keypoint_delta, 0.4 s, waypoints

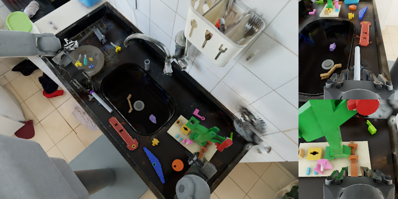R 237 857 38, 34 86 39, 75 1 -66, 33. L -295 862 360, 57 64 -51, -66 -1 -75, 39. Camera 1080, 0 94 34, 100 0 0

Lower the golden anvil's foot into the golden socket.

R500500500497500503503500497 L637475386484528518484529529
